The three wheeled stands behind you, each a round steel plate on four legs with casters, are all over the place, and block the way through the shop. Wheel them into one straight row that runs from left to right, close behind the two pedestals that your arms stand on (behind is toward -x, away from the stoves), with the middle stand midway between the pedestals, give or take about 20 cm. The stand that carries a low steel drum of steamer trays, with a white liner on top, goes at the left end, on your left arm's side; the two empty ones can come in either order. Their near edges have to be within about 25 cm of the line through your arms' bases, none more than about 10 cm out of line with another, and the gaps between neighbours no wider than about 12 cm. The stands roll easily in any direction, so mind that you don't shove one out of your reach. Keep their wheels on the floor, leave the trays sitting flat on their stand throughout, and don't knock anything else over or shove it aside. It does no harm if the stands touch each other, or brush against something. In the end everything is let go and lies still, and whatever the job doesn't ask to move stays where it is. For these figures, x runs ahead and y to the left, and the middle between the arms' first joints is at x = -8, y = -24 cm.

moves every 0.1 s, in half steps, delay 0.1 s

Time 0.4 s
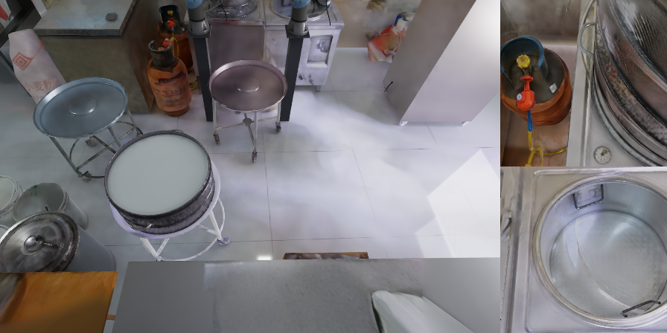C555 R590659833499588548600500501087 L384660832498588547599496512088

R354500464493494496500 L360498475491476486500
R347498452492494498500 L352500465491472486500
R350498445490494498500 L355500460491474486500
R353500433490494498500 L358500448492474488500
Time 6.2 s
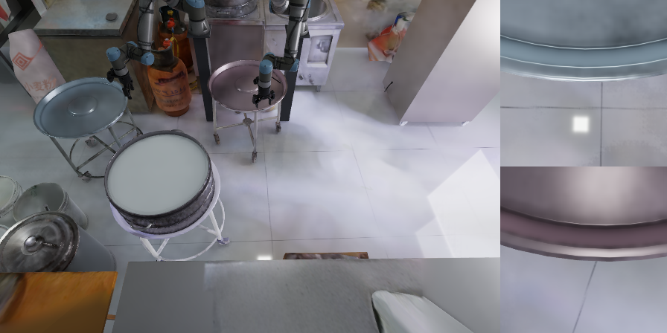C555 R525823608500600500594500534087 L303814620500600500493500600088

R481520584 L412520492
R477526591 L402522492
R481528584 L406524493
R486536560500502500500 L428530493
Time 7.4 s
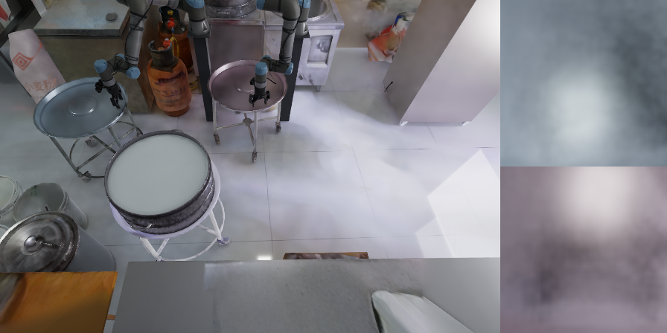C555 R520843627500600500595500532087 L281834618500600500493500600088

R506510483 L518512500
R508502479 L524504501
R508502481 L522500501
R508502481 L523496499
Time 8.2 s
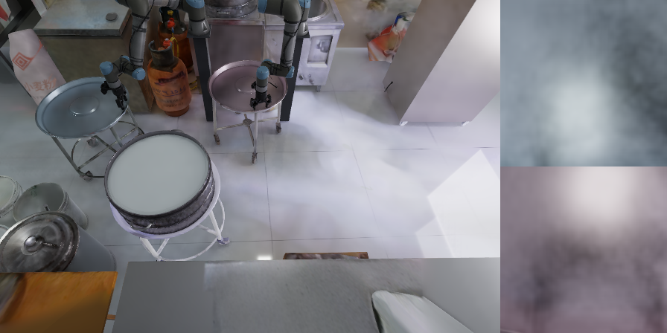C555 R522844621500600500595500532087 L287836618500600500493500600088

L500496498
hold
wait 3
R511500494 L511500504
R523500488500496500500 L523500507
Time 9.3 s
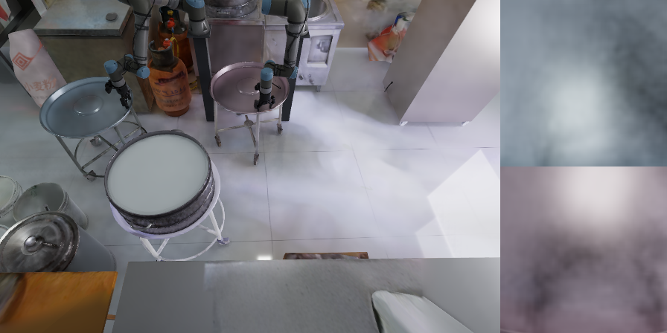C555 R532844616500600500592500538087 L297835622501600500492500600088

R613500446500480500500 L622502515501498494500
R627500440498478500500 L634502513
R639500441498478500500 L646500514501500494500
R642498444498478500500 L649500512501500494500
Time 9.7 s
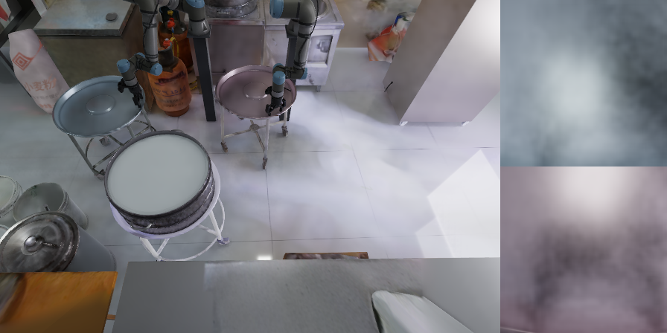C555 R554844606500600499587500550087 L321835624503600500491500600088

R645498450498478500500 L650500515
R646500455498476500500 L650502515501500494500
R649500461498476498500 L650502515
R650500464500476498500 L650500515501500494500
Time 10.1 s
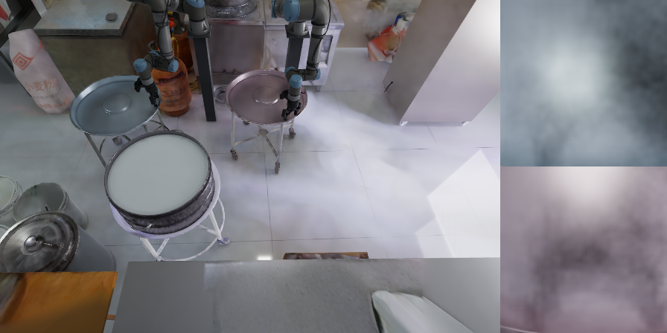C555 R580844597501600498578500562087 L348835626507600501491500600088

R653500472500478498500 L652500515
R652500476498478500500 L651500513501500494500
R652500484498478500500 L650500515
R651498488498476500500 L650502515501500494500
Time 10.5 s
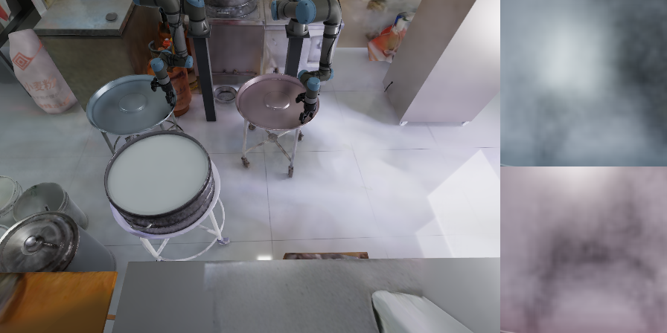C555 R608844593502600498569500573087 L375835628510600501491500600088

R654500495500476498500 L651504519
R655500499498476498500 L650504517501500494500
R654500505498478498500 L651504519
R653498511498478500500 L650504517501500494500
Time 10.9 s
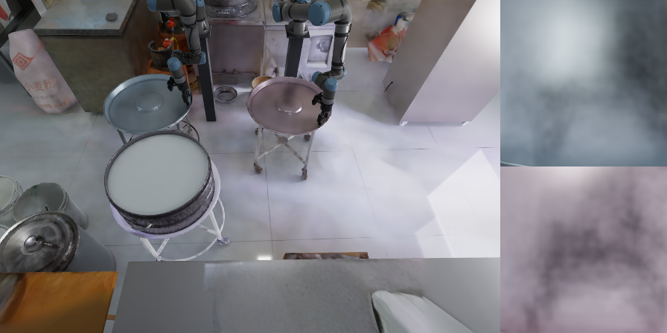C555 R636844593503600498557500582087 L403835631513599501491500600088

R652500517500478500500 L651504519
R653500521500476498500 L647502518501500494500
R651500529500476498500 L649502519
R650498533498476498500 L648504516501500494500
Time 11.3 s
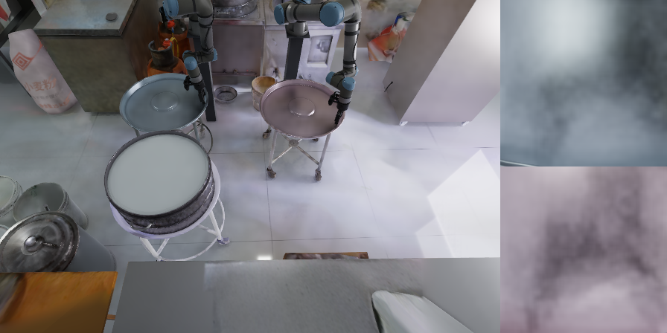C555 R663844596504600498544500590087 L430835634516599501491500600088

R649500541498478500500 L650504517
R648500543498478498500 L650504517501500494500
R645500550500476498500 L650502515
R644500554500476498500 L648504514501500494500
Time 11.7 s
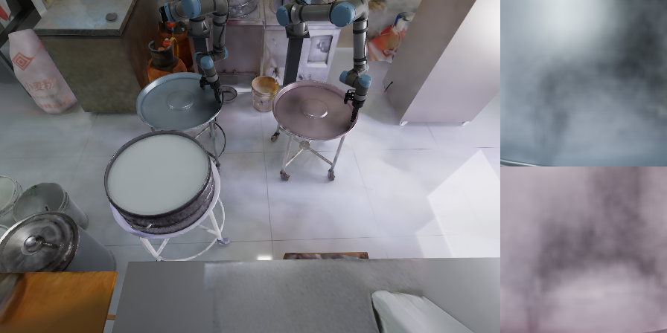C555 R689844604505600498531500595087 L458835636519598501491500600088

R642500564500476500500 L648504514
R642500566498478500500 L650504517501500494500
R636500573498478498500 L650502517
R634500575500476498500 L648502514501500496500
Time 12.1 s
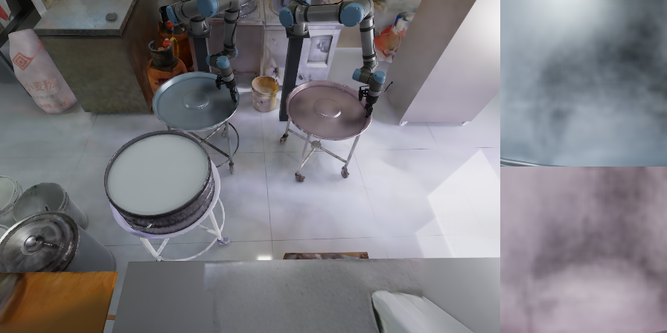C555 R715844615506600498517501599087 L485835639522598502491500600088

R630500582500476498500 L648502514501500496500
R629498586500476498500 L649502512
R622500591500478498500 L650504515501500496500
R618500592500478498500 L648504516501500496500
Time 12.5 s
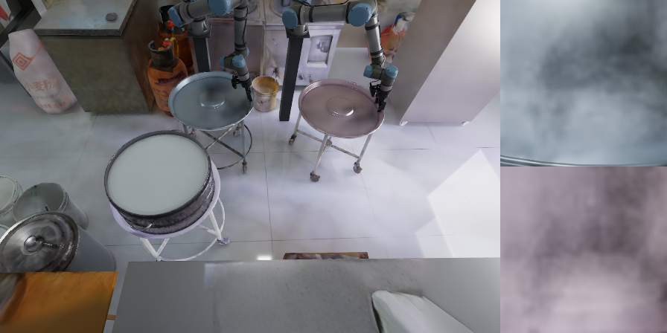C555 R738844631507600500502500600087 L513835641524597502491500600088

R604500589500480500500 L648504516501500494500
R595500585500480498500 L648504516
R582500570500484500500 L650504515501500496500
R575500560500486498500 L648504514501500496500
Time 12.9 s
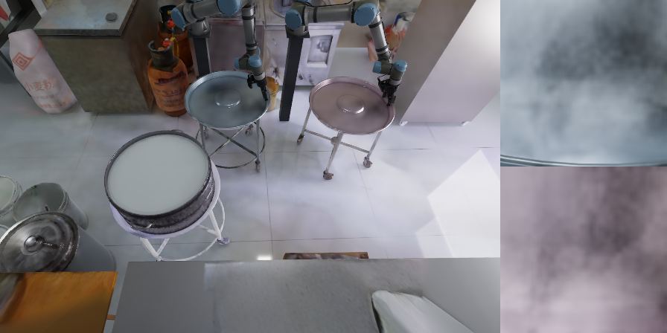C555 R756844646508600501490500599087 L540835644527596502491500600088

R568498538500494500500 L648504514
R563500521 L648504514501500496500
R549500508 L646504516501500496500
R540500506 L640506515501500494500
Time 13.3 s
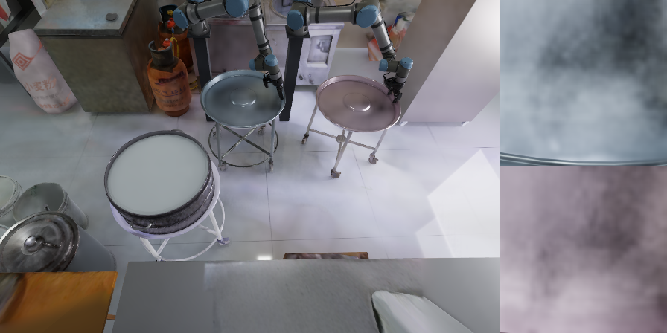C555 R767844651508600501487500599087 L567835646530595503491500600088

R520500504 L630506513
R510500502 L620506512501500496500
L602506511
L592506511
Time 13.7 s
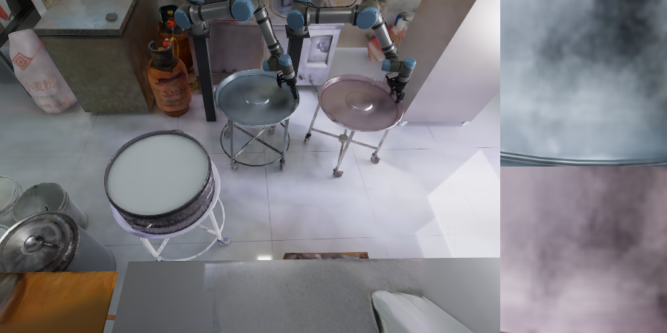C555 R770844651508600501487500599087 L590835649533594503491500600088

L574506507500500498500
L564506505
L546506505
L536506505
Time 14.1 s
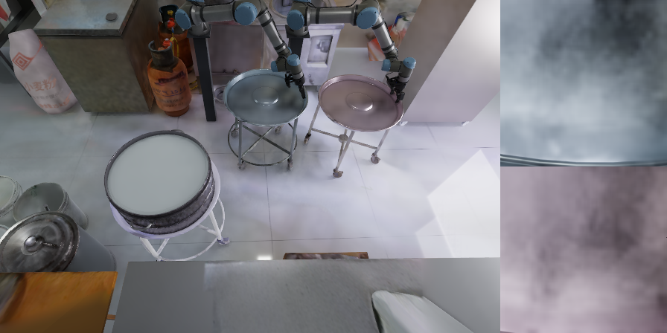C555 R770844651508600501487500599087 L603835650534594503491500600088

L516506503
L506506501
L498506500
L498506500
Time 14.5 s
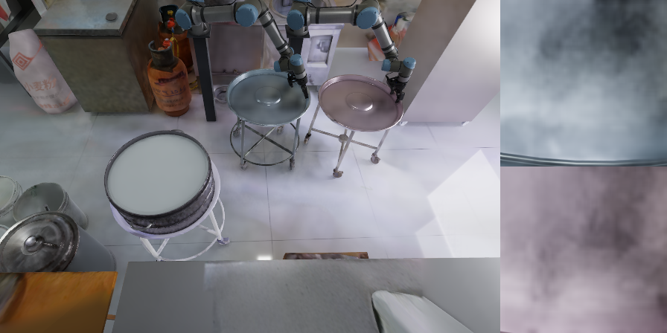C555 R770844651508600501487500599087 L605835650534594503491500600088

L498506500
L496506499
L498504500
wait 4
R494484499 L488484500
R486470497 L476466497
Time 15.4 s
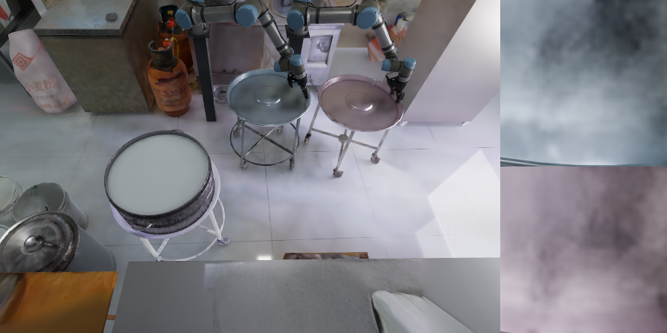C555 R769844651508600501487500599087 L605835650534594504491499600088

R484444497499500496500 L460444494
R487428495 L455432489500502498500
R486406497501500494500 L433420480502508498500
R487394495501500494500 L418408473504512499500
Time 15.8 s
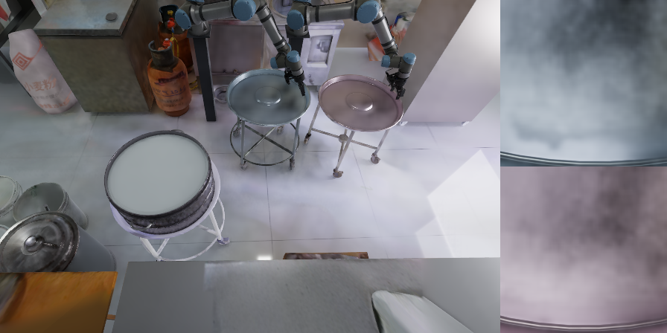C555 R767832651510600501487500599087 L596825649534594503493499600088

R486400497 L397404463504518501500
R491412496499500496500 L390408459502520500500
R492438498 L376424448500526502500
R493454496501500496500 L369438440497530504500
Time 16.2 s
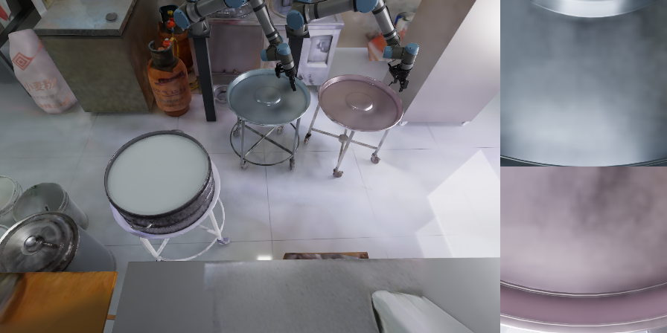C555 R765816651513599501487501599087 L576810642533594501505497600088

R496478497 L359464430493534505500
R498490498 L356480425489536504500
L355494423485538503500
L356496423485540501500
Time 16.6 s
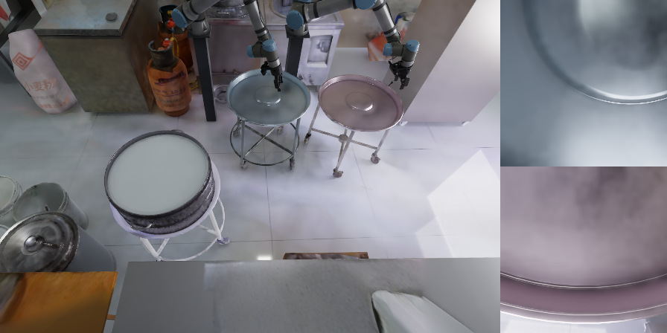C555 R764813650514599502487500599087 L550805629529595488527503596088

L356498423485540501500
L355500421486540499500
L355498421484538499500
L355498421482538496500
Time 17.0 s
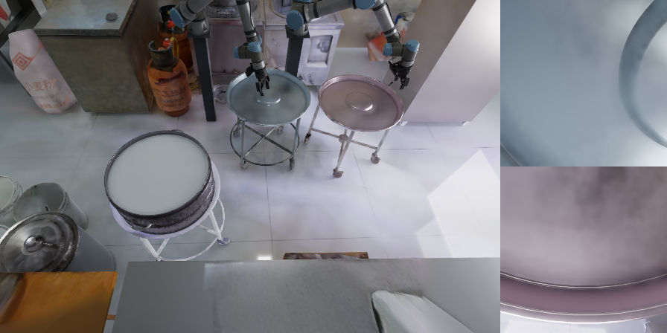C555 R764813650514599502487500599087 L523806614524593473550512586088

L355500423483538494500
L353502423483538494500
L352504425483538492500
L352502425483538492500
